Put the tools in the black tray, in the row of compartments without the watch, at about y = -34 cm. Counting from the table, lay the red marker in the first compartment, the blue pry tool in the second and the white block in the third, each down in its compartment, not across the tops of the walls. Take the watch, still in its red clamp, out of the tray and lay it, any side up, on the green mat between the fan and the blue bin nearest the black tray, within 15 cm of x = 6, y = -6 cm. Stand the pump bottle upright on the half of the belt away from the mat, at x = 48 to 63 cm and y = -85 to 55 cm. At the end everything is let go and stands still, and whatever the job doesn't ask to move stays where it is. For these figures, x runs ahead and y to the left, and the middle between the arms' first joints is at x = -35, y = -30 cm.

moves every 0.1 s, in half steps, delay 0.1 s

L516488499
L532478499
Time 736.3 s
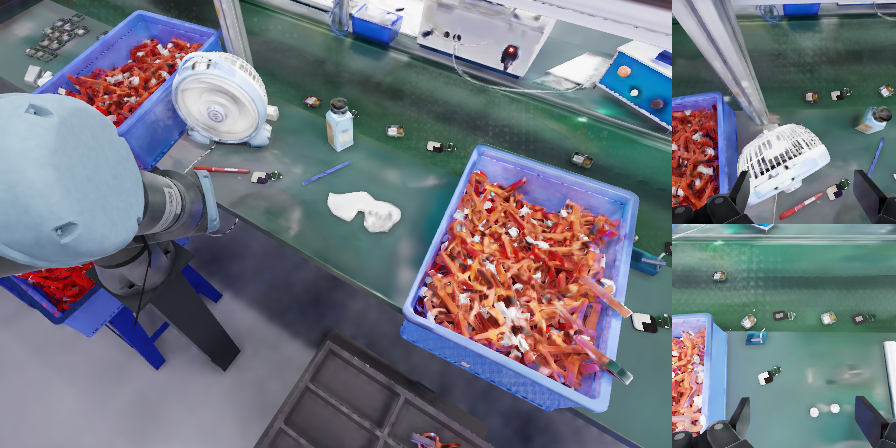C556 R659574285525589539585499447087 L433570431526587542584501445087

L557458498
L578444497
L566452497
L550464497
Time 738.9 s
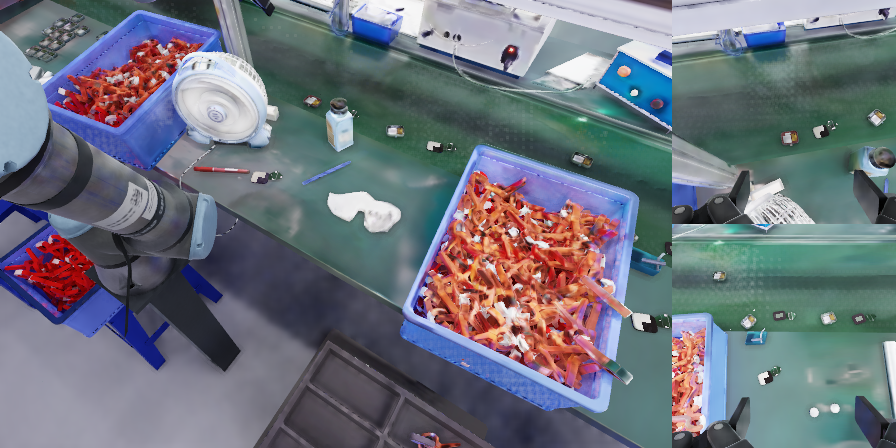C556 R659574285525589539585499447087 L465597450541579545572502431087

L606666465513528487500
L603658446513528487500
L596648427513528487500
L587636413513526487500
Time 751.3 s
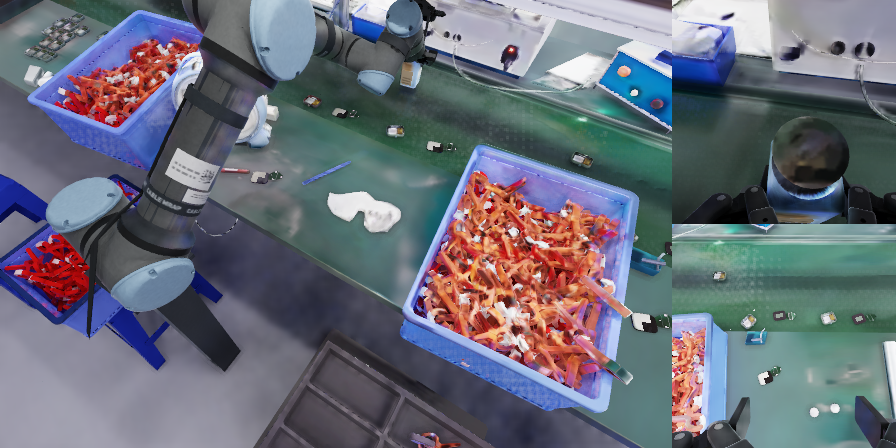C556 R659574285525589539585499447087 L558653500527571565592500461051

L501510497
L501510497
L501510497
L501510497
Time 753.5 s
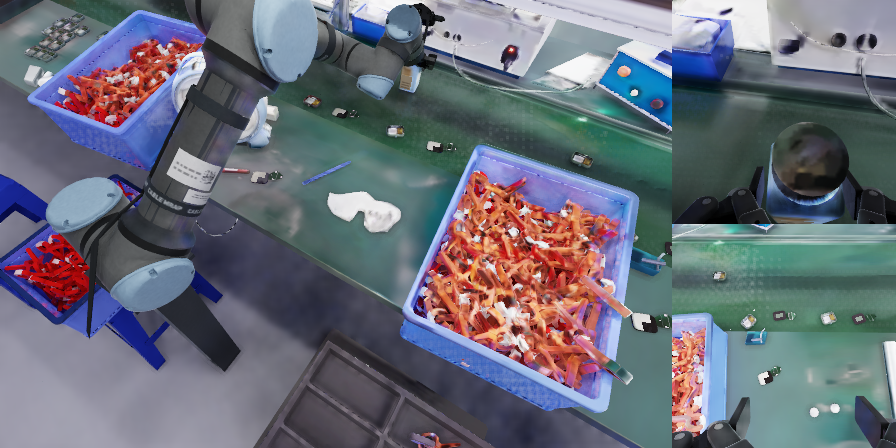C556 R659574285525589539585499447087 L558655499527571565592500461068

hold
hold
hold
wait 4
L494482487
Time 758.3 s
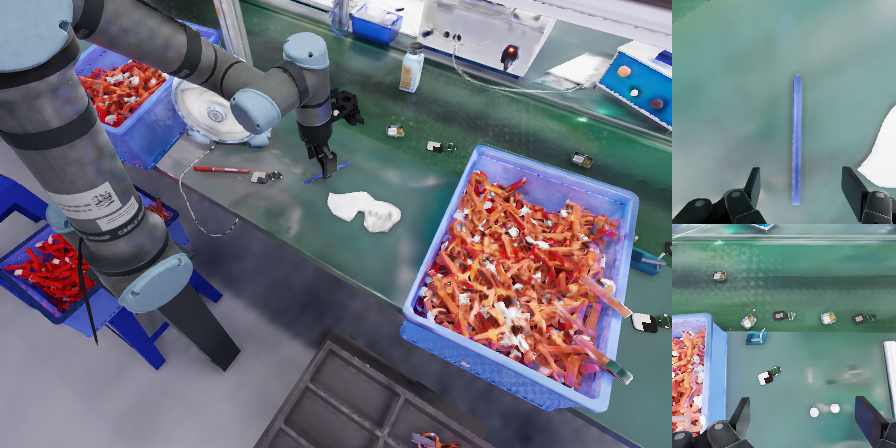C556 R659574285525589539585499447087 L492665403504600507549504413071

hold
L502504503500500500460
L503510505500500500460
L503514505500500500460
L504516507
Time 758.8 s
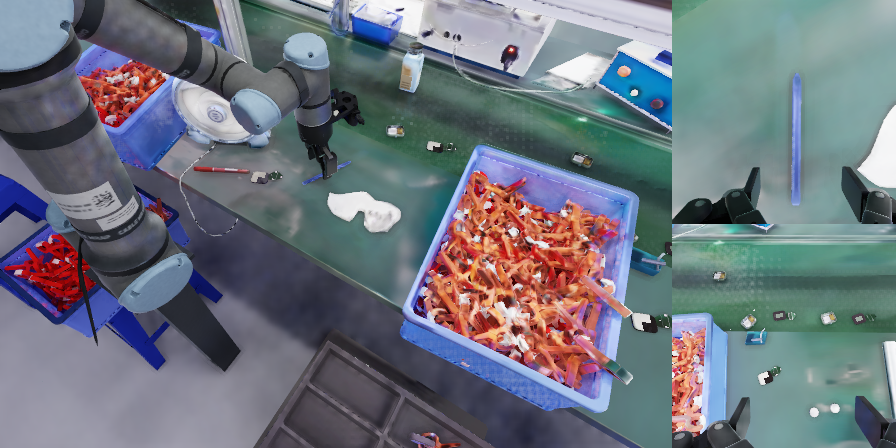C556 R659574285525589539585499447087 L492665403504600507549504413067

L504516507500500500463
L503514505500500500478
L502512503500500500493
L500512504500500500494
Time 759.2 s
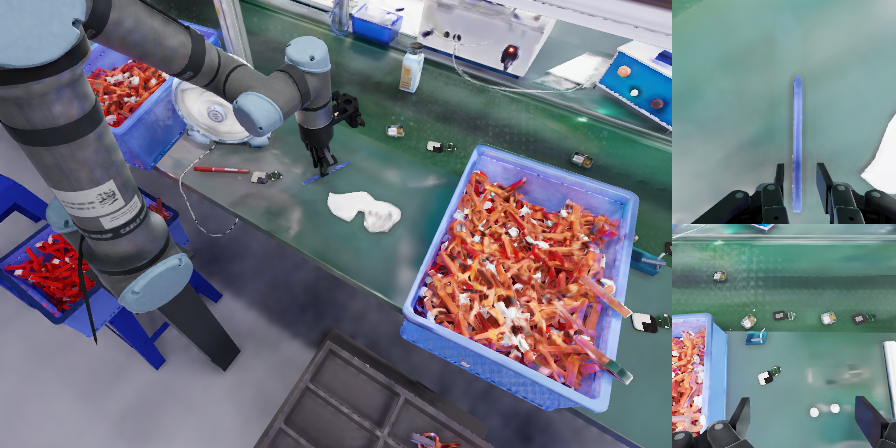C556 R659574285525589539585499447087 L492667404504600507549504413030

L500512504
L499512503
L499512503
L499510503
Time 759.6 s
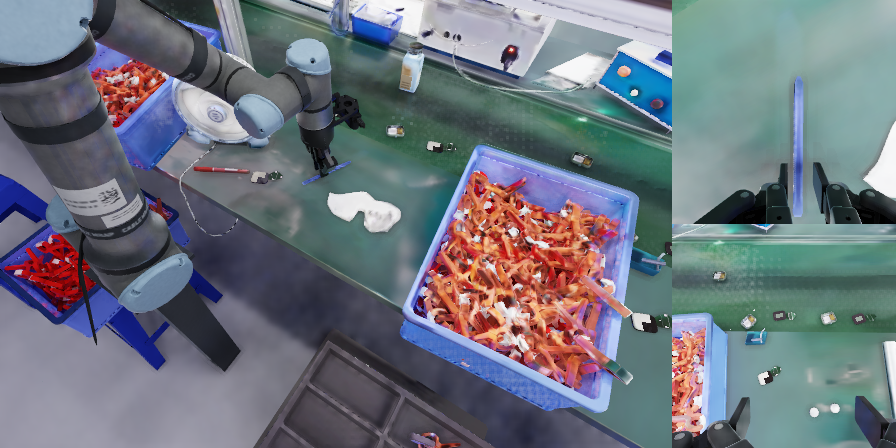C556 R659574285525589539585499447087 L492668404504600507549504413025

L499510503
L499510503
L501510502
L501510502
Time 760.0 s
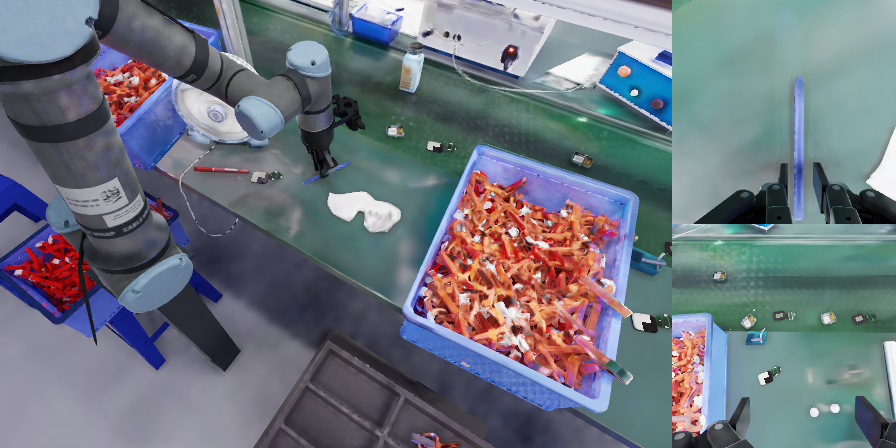C556 R659574285525589539585499447087 L492669404504600507549504413025

L501510502
L500510500
L498510501
L498508501
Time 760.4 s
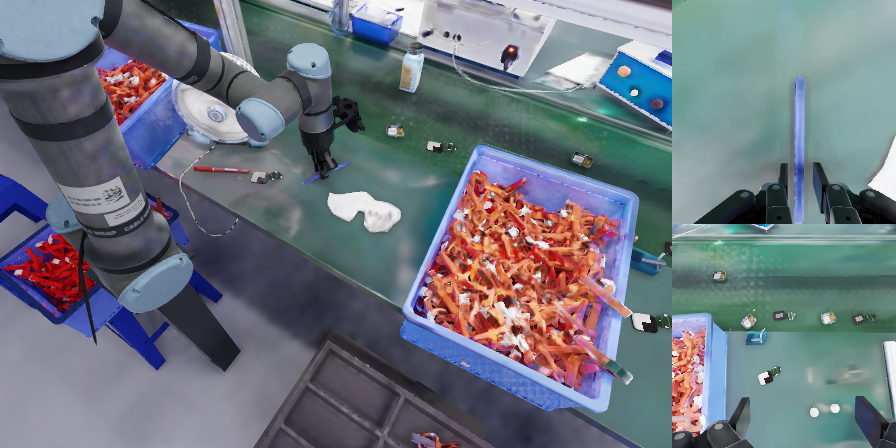C556 R659574285525589539585499447087 L493670405504600507549504413025

L498506501
L501504502
L501504502
hold
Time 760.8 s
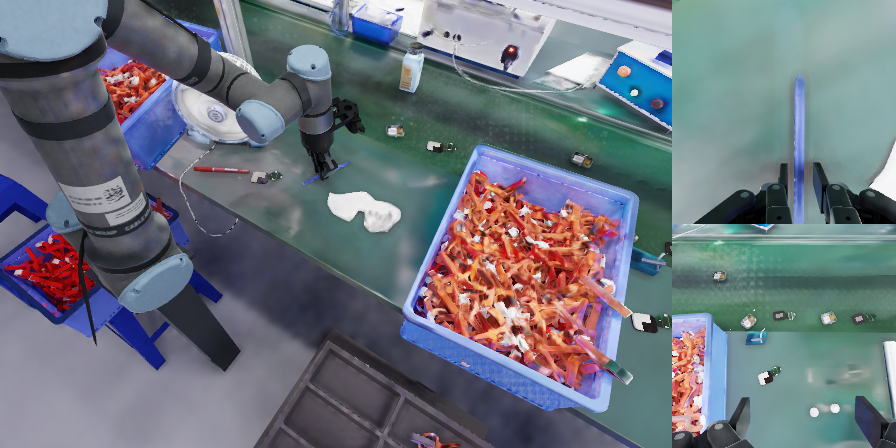C556 R659574285525589539585499447087 L492671404504600507549504413025

hold
hold
hold
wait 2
L500498500500500500474
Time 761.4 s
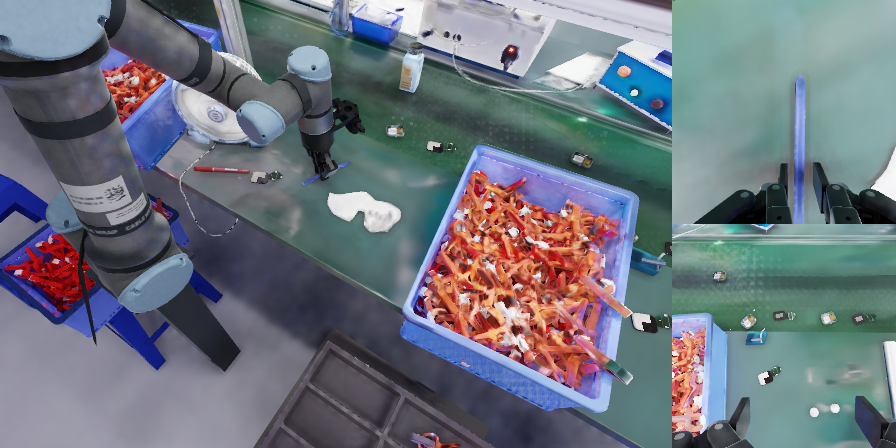C556 R659574285525589539585499447087 L493671405504600507549504413025

L500498500500500500474
L500498500500500500474
hold
L500498500500500500483
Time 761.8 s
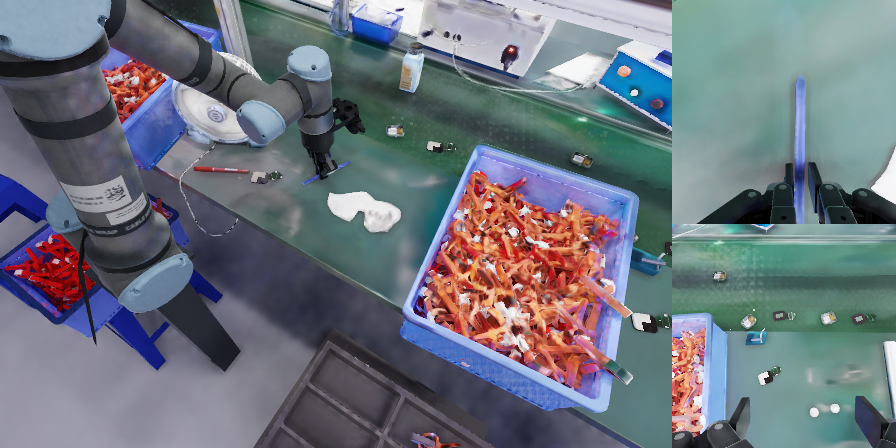C556 R659574285525589539585499447087 L493671405504600507549504413012

L500500500500500500492
L500500500500500500492
L500500500500500500492
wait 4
L499482498
L498462497
L498430497
L498404497
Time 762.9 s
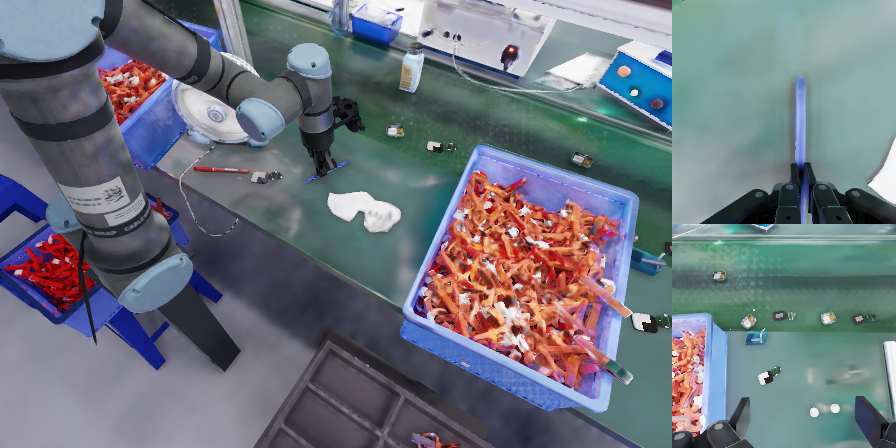C556 R659574285525589539585499447087 L492668404504600507549504413008

L499418498
L499440498
L499466498
L499482498
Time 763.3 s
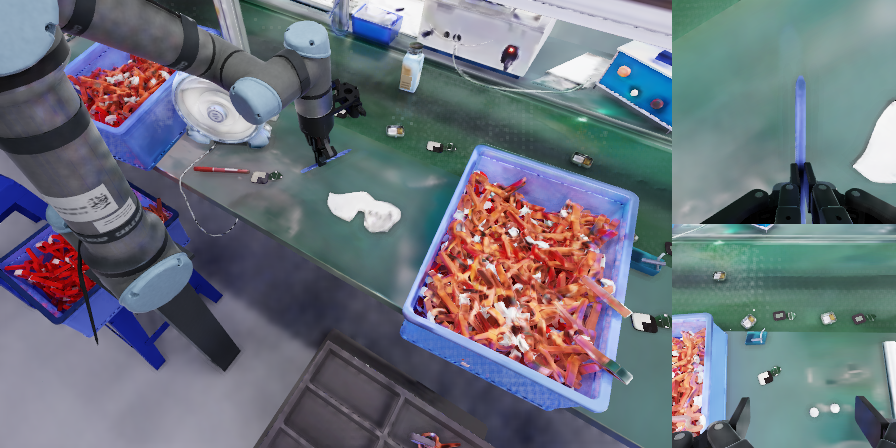C556 R659574285525589539585499447087 L492660404504600507549504413008

L500494500
hold
L500506500
L500508500
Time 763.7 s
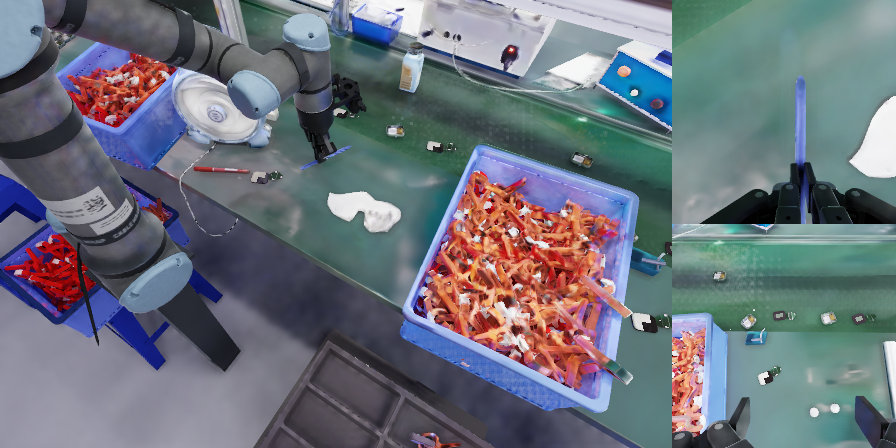C556 R659574285525589539585499447087 L492657404504600507549504413008

L500508500
L500508500
L499506498
hold
hold
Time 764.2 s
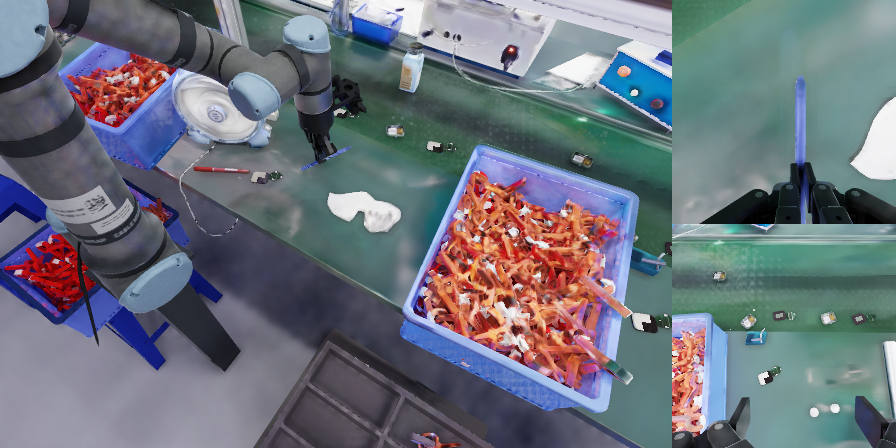C556 R659574285525589539585499447087 L492658404504600507549504413008

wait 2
L505494485500502500492
L514486442500510500492
L525474377500520500492
L528462302498530501492
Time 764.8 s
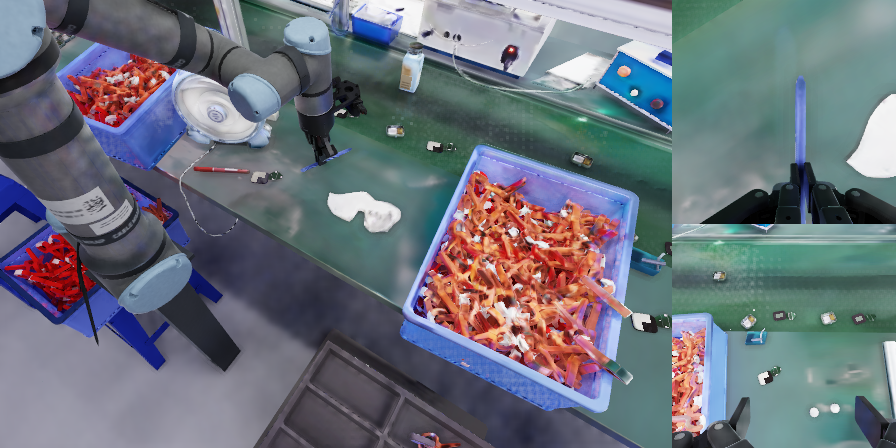C556 R659574285525589539585499447087 L493658402504600507548504412008

L519454234498542501492
L510462276498534501492
L487460243498540504492
L456460224498546504492
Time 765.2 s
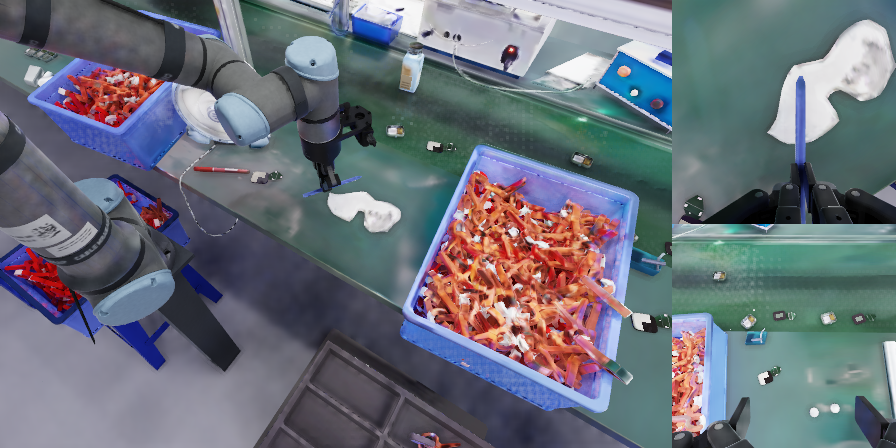C556 R659574285525589539585499447087 L496653375505600506535504406008

L457468278498536504492
L430468261499542503492
L406470267499542503492
L387474271499544503492
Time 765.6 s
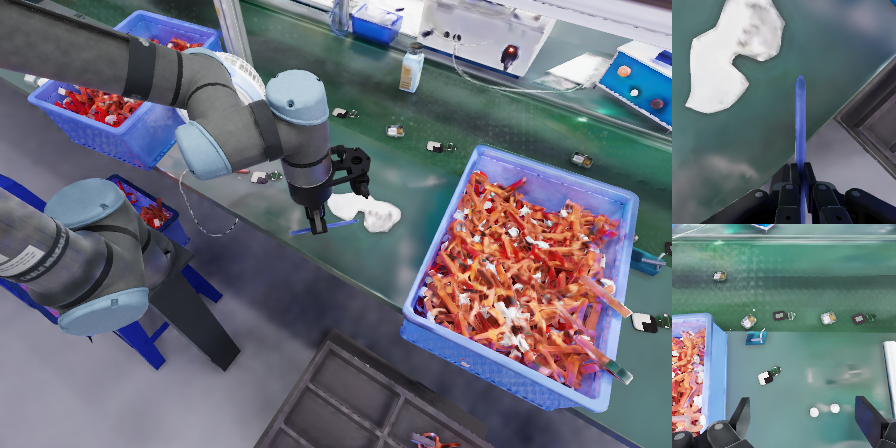C556 R659574285525589539585499447087 L490649342504600504516503401008

L382478298499540503492
L401484347499532503492
L430490402501522502492
L456494445501514502492
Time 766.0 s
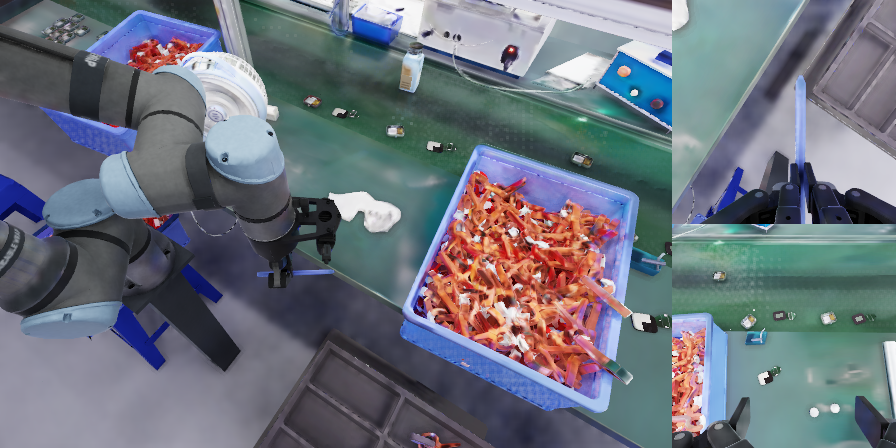C556 R659574285525589539585499447087 L478646321504600503502503400008

L476498473500506500492
L489498486
L494500494
L498500497
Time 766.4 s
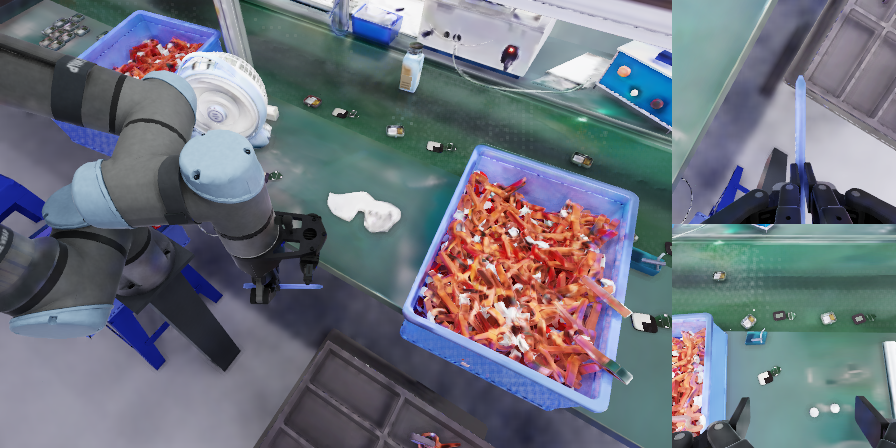C556 R659574285525589539585499447087 L474646316503600503497503400008

hold
hold
L505502497500502500492
L520512487500506500492
L543528474501514502492
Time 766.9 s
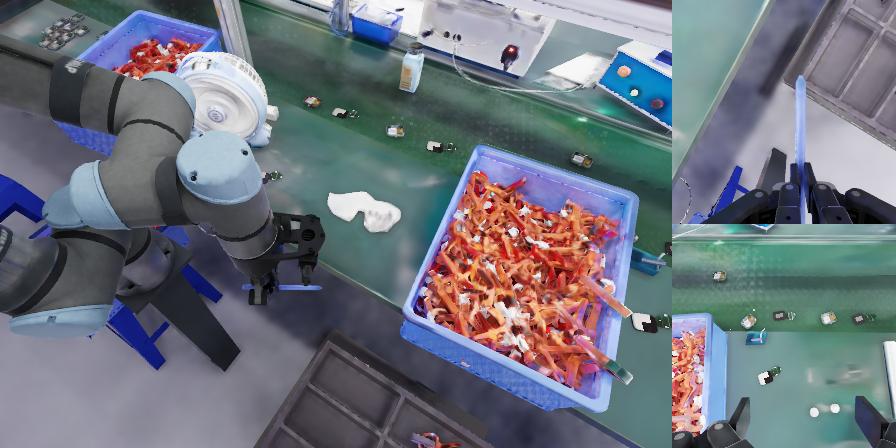C556 R659574285525589539585499447087 L474646315503600503497503400008

L568548454499522503492
L589574431499530503492
L602604406499536503492
L606634383498542504492
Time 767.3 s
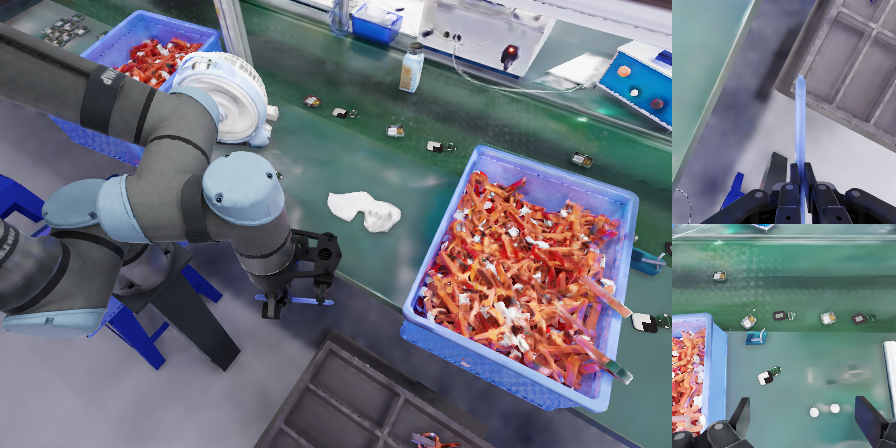C556 R659574285525589539585499447087 L482653309502600502488503401008

L601664363498546504492
L588690349498548504492
L562654380498538501492
L544666377498536501492
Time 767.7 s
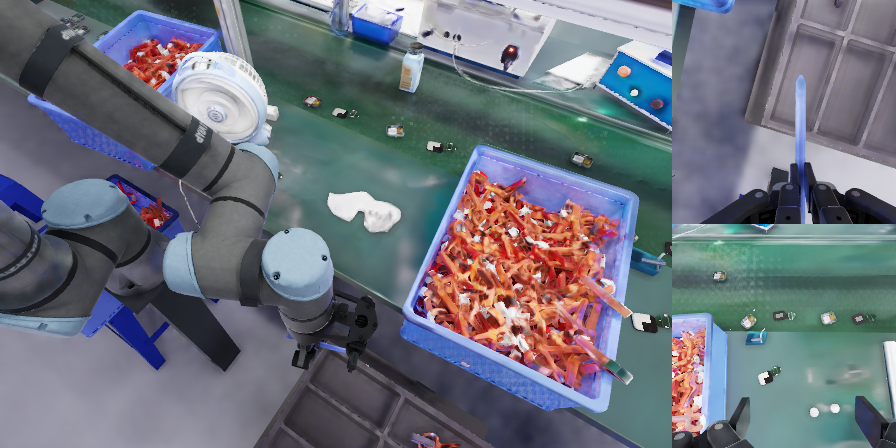C556 R659574285525589539585499447087 L494672293501600501469501405008

L525674377498536501492
L509686374499536503492
L496684380499536503492
L488666397499532503492
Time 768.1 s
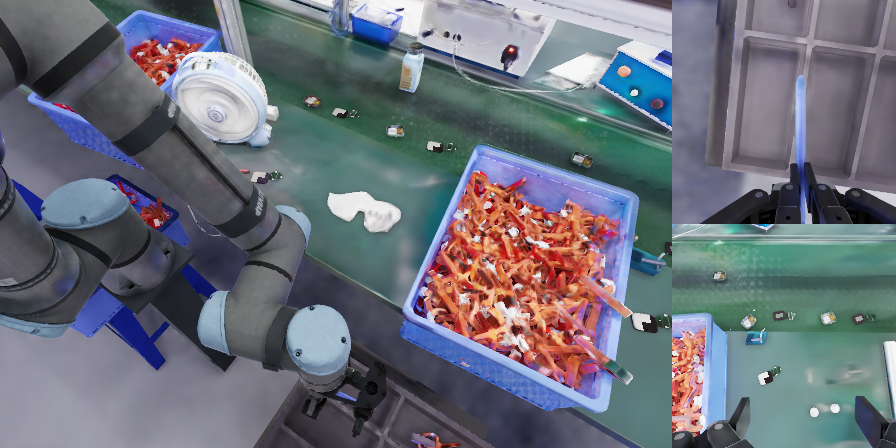C556 R659574285525589539585499447087 L497692279500600500456501410008

L486628424499524503492
L488586451500516500492
L494550471500510500492
L498526485
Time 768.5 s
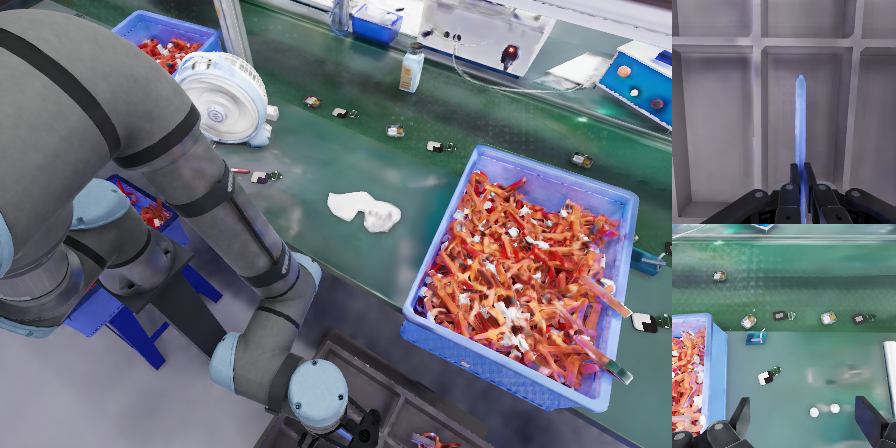C556 R659574285525589539585499447087 L495706270500600500448500415008

L500514493
L502506499
L503504501
hold
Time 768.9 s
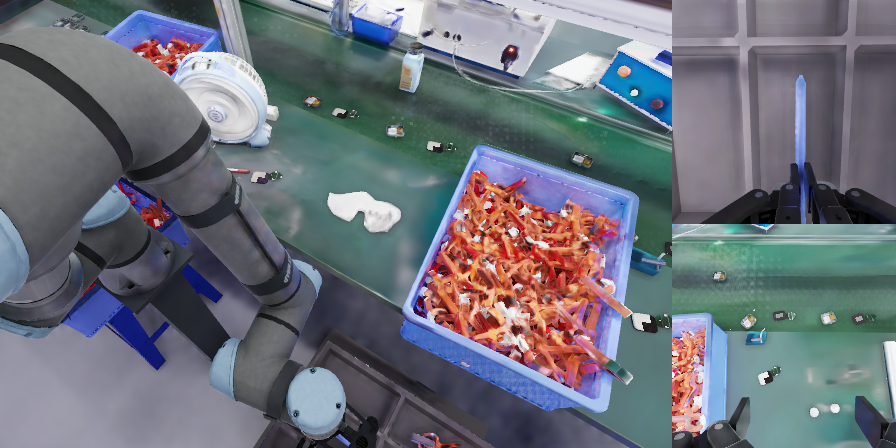C556 R659574285525589539585499447087 L495708269500600500446500416008

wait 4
L503502501
L507506500
L504512500
L504516500
L502516499
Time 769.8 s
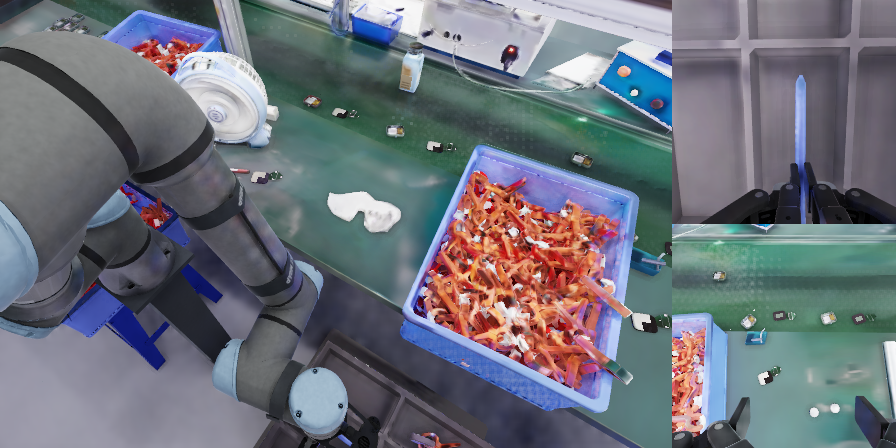C556 R659574285525589539585499447087 L496709269500600500446500416008

L502516499
L500516500
L500516500
L500514500
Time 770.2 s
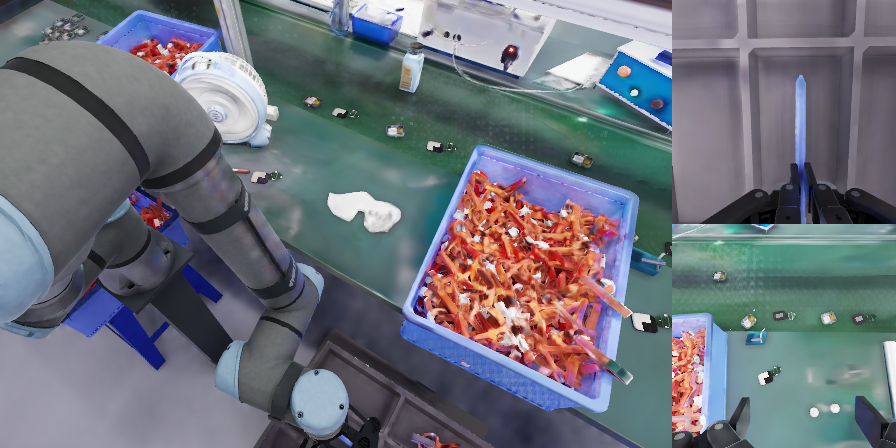C556 R659574285525589539585499447087 L496711269500600500446500416008

L500512500
L499512498
L499510498
L499510498
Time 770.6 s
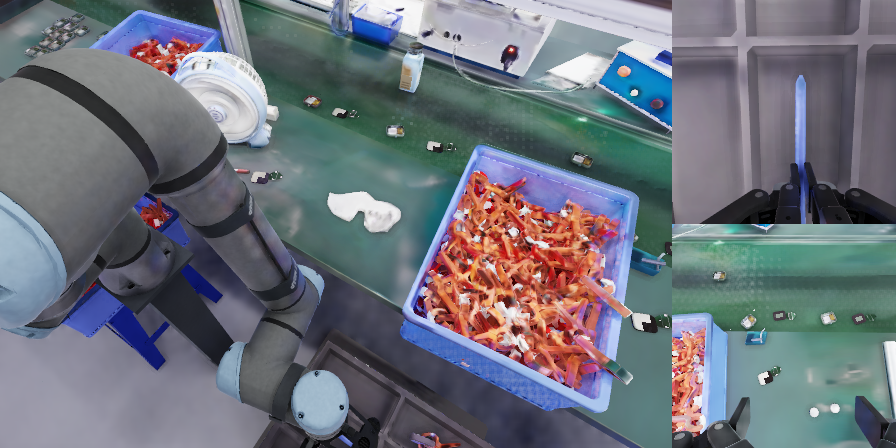C556 R659574285525589539585499447087 L496713269500600500446500416008

L499510498
L499508498
L499508498
L499508498
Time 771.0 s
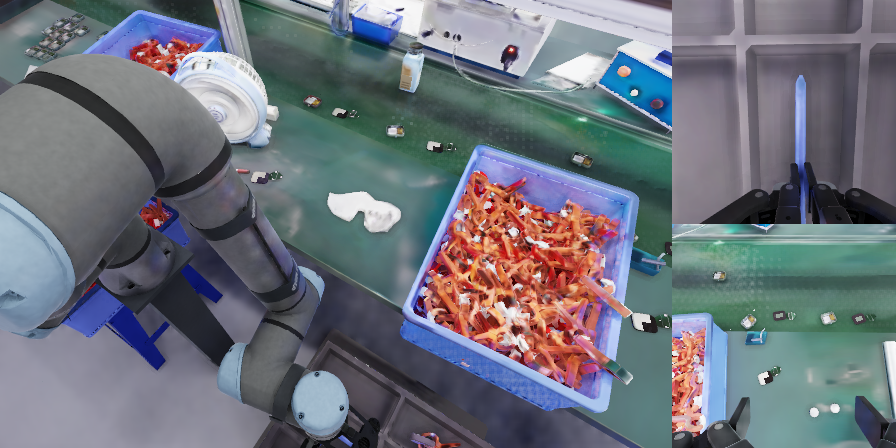C556 R659574285525589539585499447087 L496714269500600500446500416008

L499508498
L499508498
L499508498
L499508498
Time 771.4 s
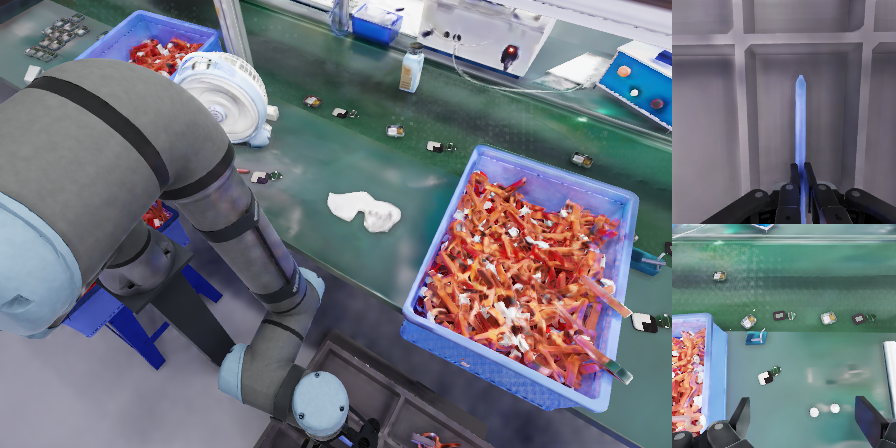C556 R659574285525589539585499447087 L496715269500600500446500416008

L497506499
L497504499
L497504499
hold
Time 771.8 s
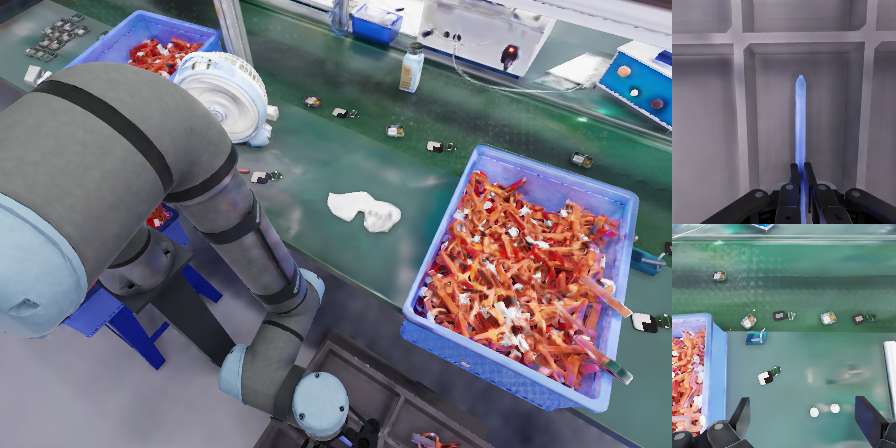C556 R659574285525589539585499447087 L496716269500600500446500416008

hold
hold
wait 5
L503498501500500500518
L503498501500500500518
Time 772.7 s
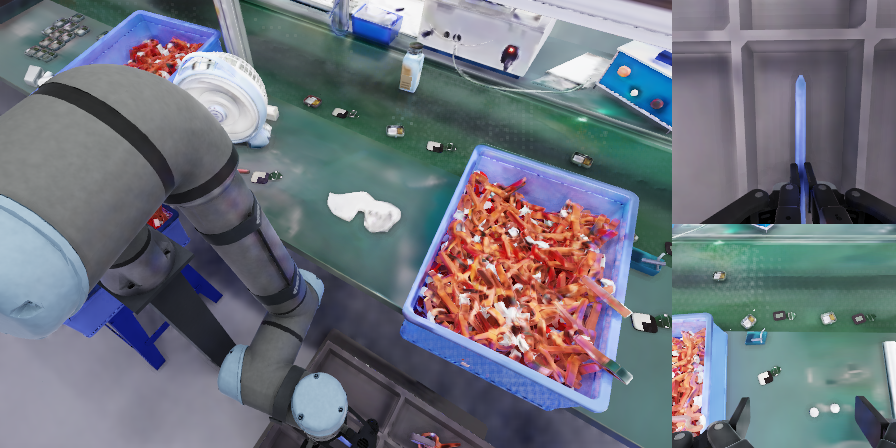C556 R659574285525589539585499447087 L496716269500600500446500416008

L503498501500500500518
L503498501500500500518
L502498499500500500514
hold
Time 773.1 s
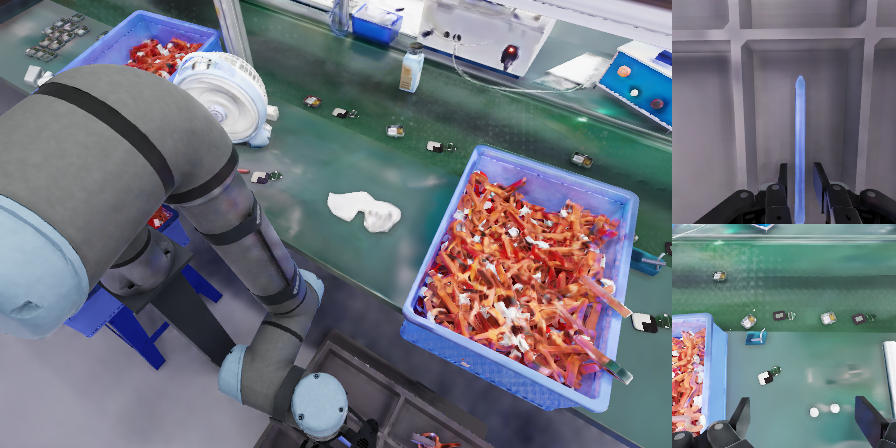C556 R659574285525589539585499447087 L496716269500600500446500416026

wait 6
L500482500
L503464501
L521446504496496490500
L537434507493492481500
